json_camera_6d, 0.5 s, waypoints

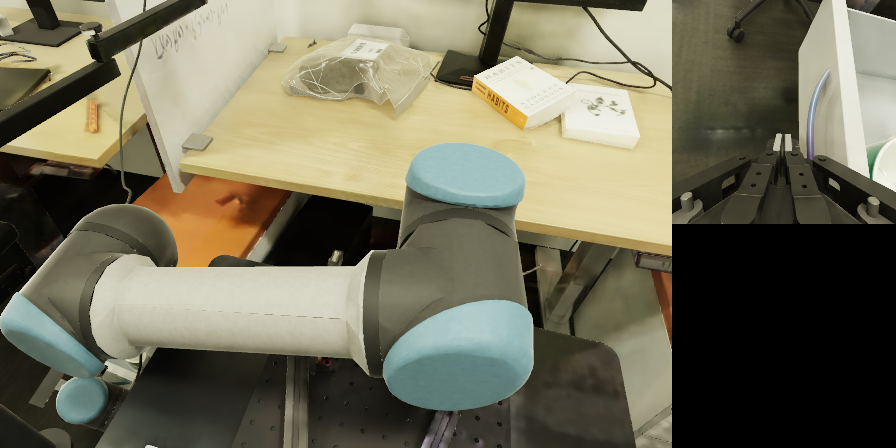R -558 373 973, -45 27 85, 34 -82 45, 1. Camera 1053, 0 -71 -71
{"arm": {"position": [-0.558, 0.373, 0.973], "rotation": [-0.821, -0.497, -0.281, 0.344, -0.824, 0.451], "gripper": 0.001}}

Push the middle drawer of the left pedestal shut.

{"arm": {"position": [-0.556, 0.360, 0.982], "rotation": [-0.823, -0.494, -0.280, 0.343, -0.826, 0.448], "gripper": 0.000}}
